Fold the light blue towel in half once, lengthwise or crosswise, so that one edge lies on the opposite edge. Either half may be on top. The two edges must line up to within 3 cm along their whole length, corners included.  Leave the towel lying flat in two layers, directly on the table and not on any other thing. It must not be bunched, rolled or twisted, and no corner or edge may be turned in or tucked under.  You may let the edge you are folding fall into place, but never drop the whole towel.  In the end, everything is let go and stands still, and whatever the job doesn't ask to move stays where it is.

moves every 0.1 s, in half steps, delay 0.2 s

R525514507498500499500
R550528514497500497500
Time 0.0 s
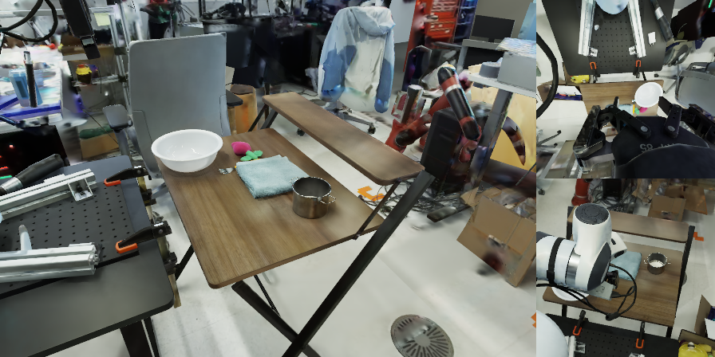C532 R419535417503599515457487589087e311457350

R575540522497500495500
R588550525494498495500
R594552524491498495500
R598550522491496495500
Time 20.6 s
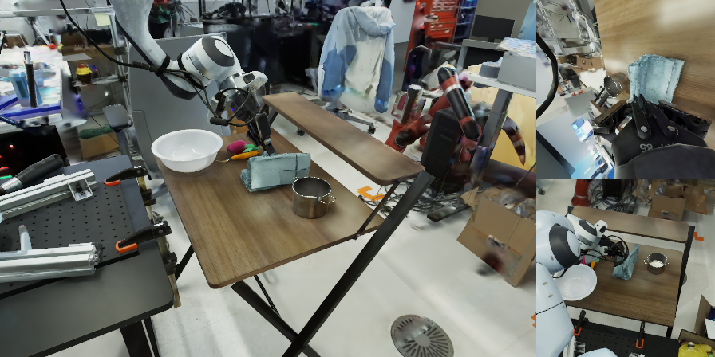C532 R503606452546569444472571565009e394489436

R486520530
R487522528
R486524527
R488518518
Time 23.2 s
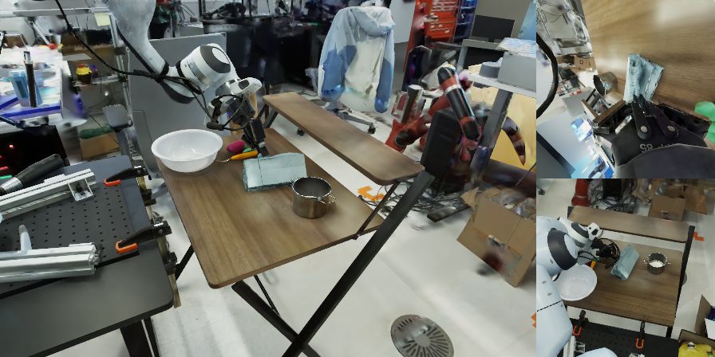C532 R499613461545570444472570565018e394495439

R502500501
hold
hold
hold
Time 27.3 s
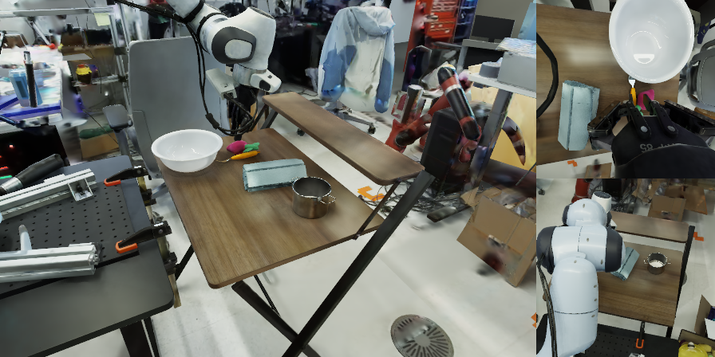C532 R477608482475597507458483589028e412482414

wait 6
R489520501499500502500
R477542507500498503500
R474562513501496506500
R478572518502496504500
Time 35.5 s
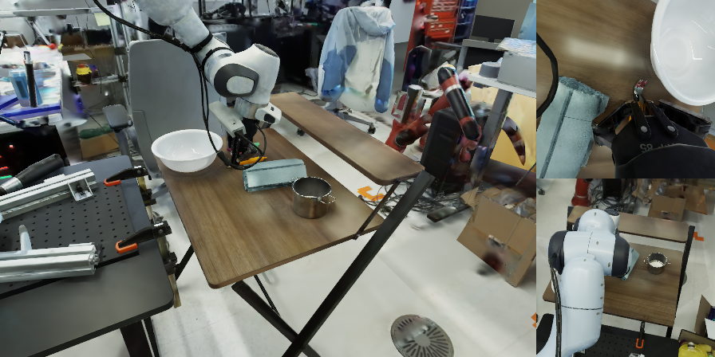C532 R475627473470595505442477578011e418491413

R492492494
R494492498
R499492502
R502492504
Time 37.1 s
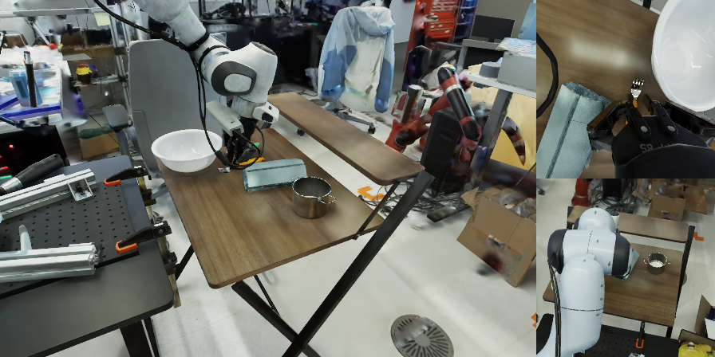C532 R474626471470595504440478577031e417489412

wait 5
R503474503500502500500
R506448505500502497500
R507430508496512486500
R505418509493522477500
R500418510489528468507
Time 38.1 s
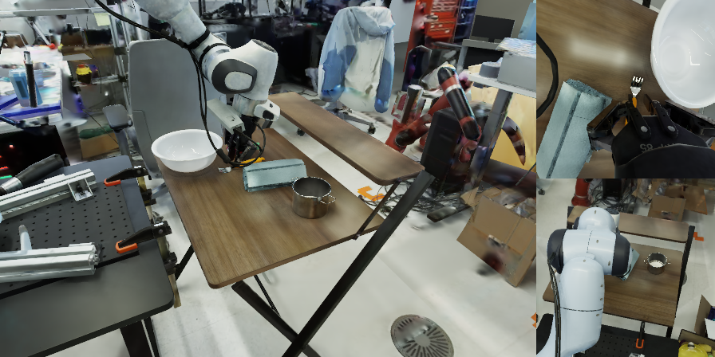C532 R476622472472596505441479578031e416486412

R494422508486532463507
R489432507486530466510
R489442507488528467505
R490460497492520478500
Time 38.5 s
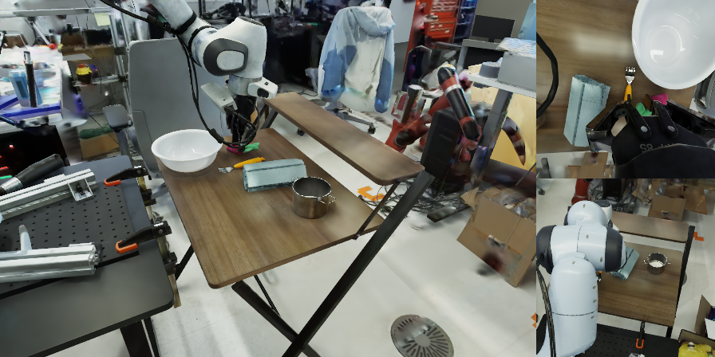C532 R479610478491600503452493587039e409478414

R490476487494512488500
R493488479495508493500
R498494478497506495500
R498496480
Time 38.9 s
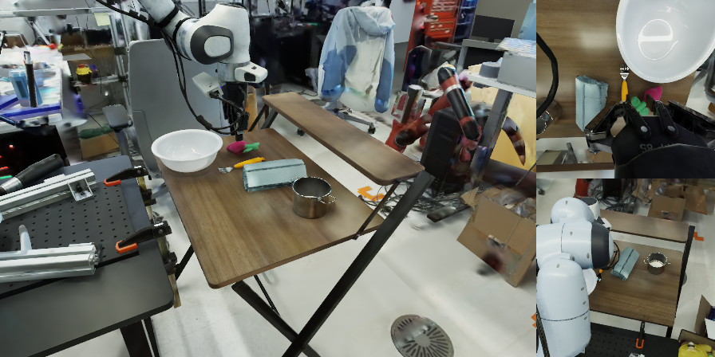C532 R478607479497600501456498590041e404474416

R494494485
R493492489
R494492495
R497494497
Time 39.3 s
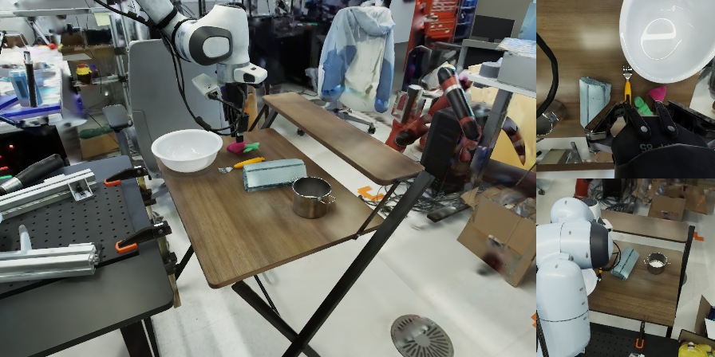C532 R478607477499600500458499591041e403473416

hold
hold
hold
R502504501
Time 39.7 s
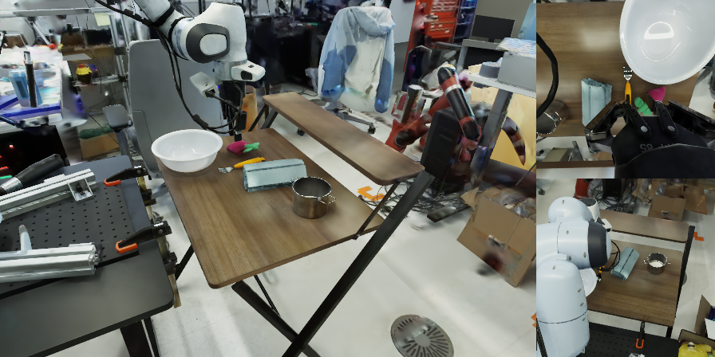C532 R477606477500600500458500591041e402472416

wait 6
R501500511500512500510
R501498521500524500510
R501494534500536500520
R502492542502544501513
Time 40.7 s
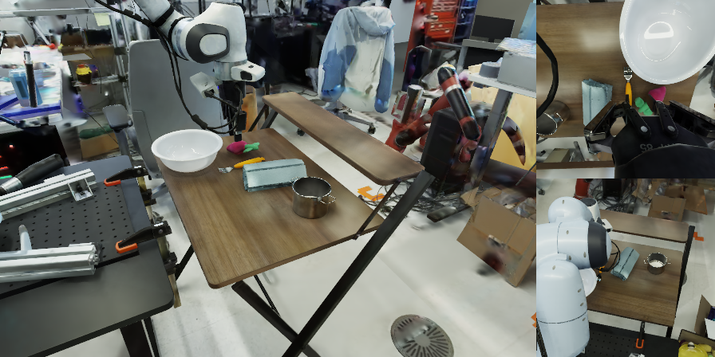C532 R477606477500600500462500593051e402472416

R502492548500550503525
R502494548499554504517
R501498550501556506522
R503502551501556506516
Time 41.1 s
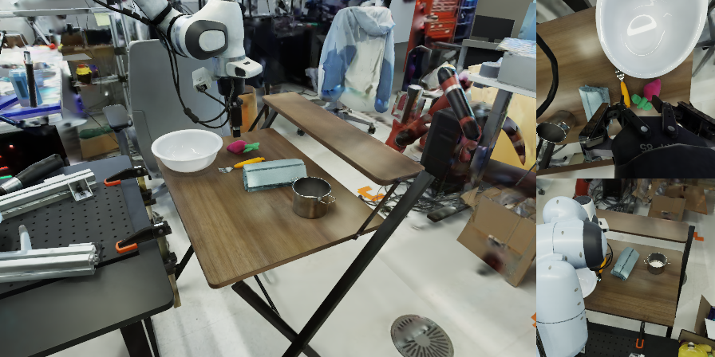C532 R477604482502600501485500599070e400473419

R501508550501556506508
R501514550501554506500
R501526547501552506500
R502536545499552507500
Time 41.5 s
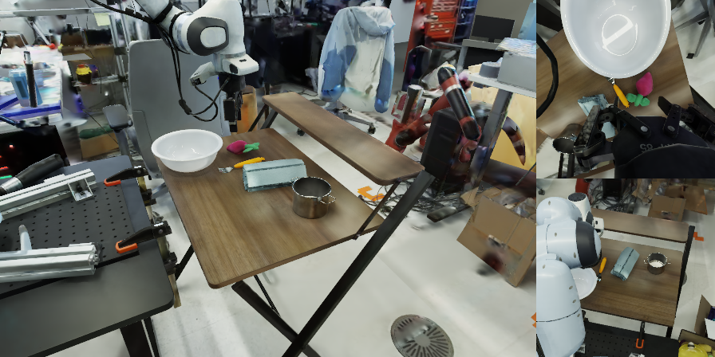C532 R477604489502600501512499599086e399476423

R501558537499536507500
R503572531499522507500
R503576525501512506500
R504560521501506506500
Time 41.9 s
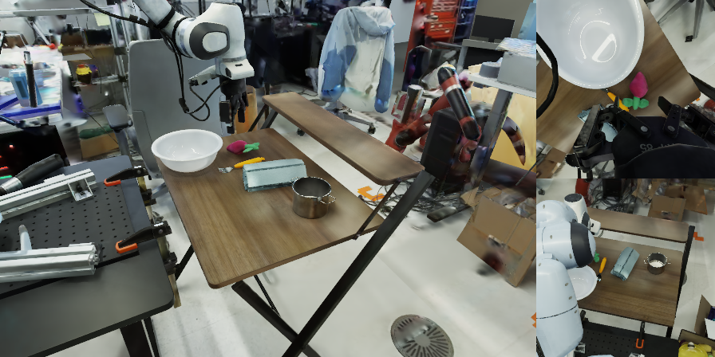C532 R477610493502600500531499595086e399481427

R507550521502504504500
R507540521
R505534519505504504500
R503530518505504504500
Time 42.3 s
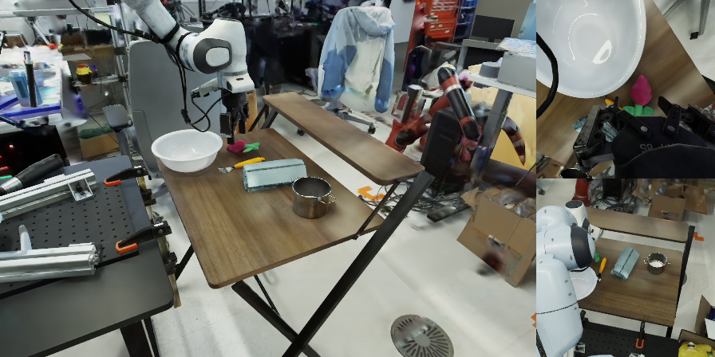C532 R477618493501600499533501595086e401487430

R503528518505504504500
R503526515505502504500
R503524515505502504500
R503526515505502504500
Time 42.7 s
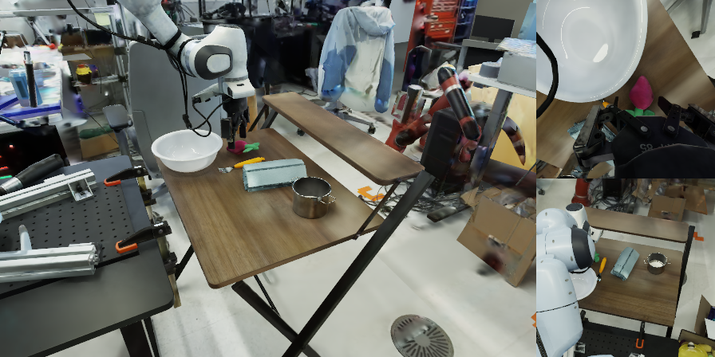C532 R477622494501600499533501594086e402490431

R502522517505504504500
R502518517505504504460
R502512517505504504460
R500508516505502504460
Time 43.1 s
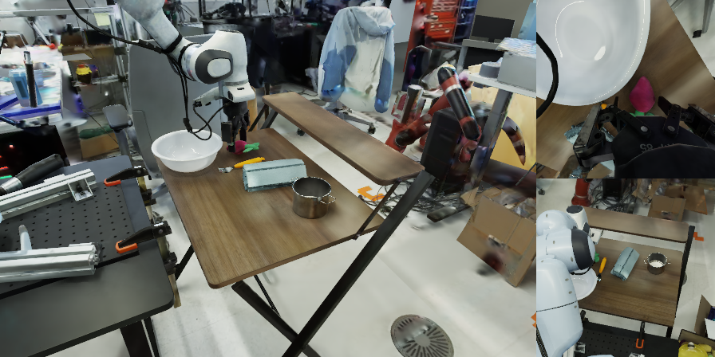C532 R477625494501600498533501594083e402492432

R500506516505502504460
R500506513505502504460
R500506510505502504460
R499506507503500503460
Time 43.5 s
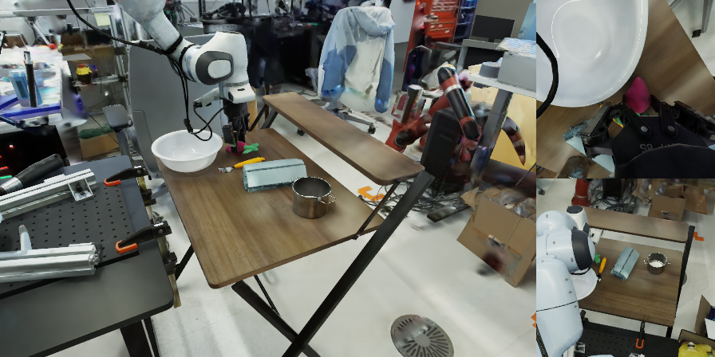C532 R478625495501600499534500594049e403492432

R499504504502498501460
R500502503502498501460
hold
hold
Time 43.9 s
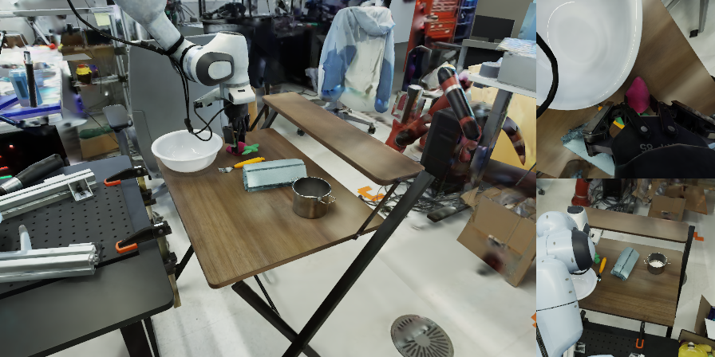C532 R478625496500600500535500594049e403493432

hold
hold
hold
hold
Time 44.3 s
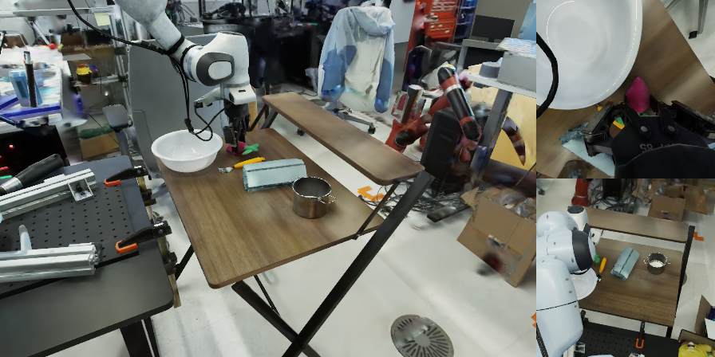C532 R478625496500600501534499594049e403493432

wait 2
R498492499503508505490
R498484499505514509490
R501478498509524518490
R501474496511530522490
R505474491511536524490
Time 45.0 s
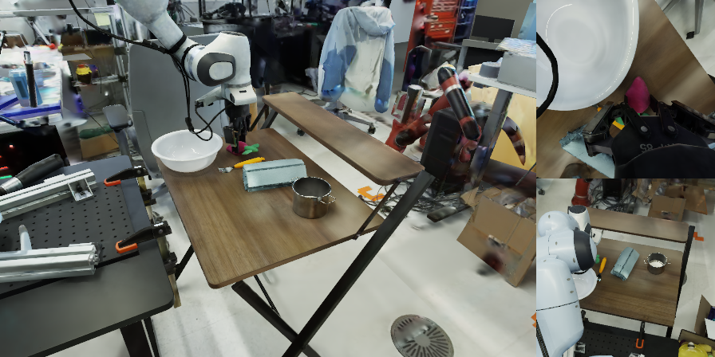C532 R478625496496600504539498592049e405493430

R507476488511538524490
R507484488511540524490
R506492489508540525490
R501502493505530519490
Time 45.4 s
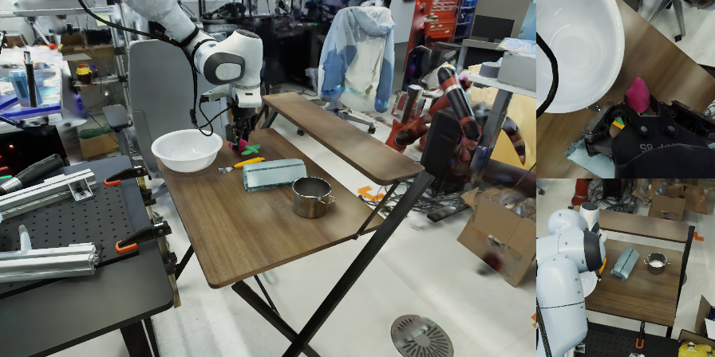C532 R479623495486598514554496584049e409494427

R498510496502522514490
R496508499498514509490
R494502501498510506490
R494496501496508505490
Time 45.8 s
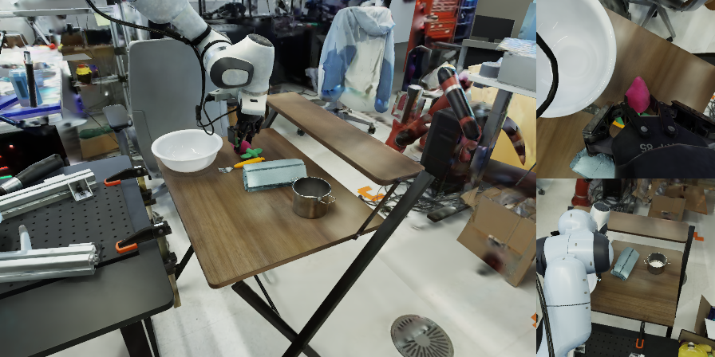C532 R481624494480596519563497578049e412495424

R493492499497508503490
R494492498497506503490
R494492495496506502490
R494492495496506502490
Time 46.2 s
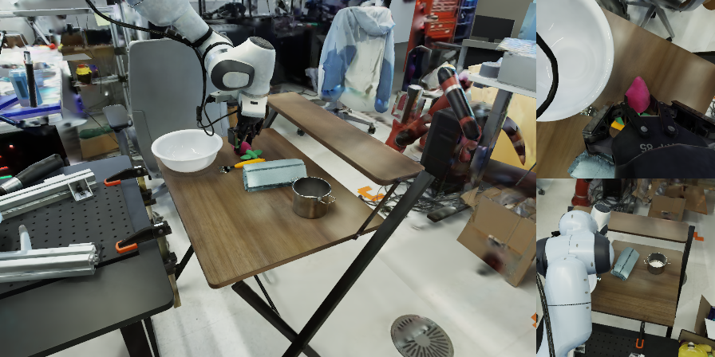C532 R480625495480596520564497577049e412496424

R494492495
R494492495
R497492495
R497494495
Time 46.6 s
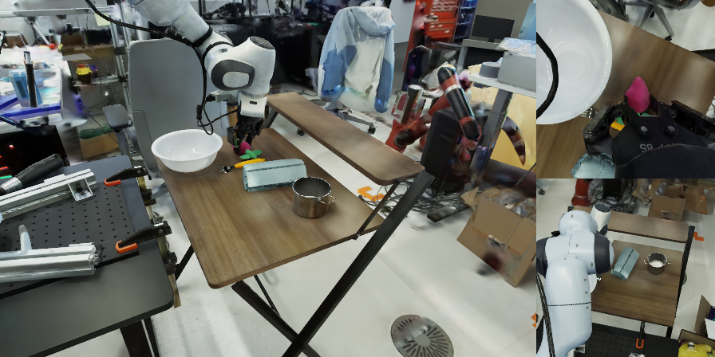C532 R480625495479596520566499575049e412496424

R497494495
R498496496
R498498493
R499500492
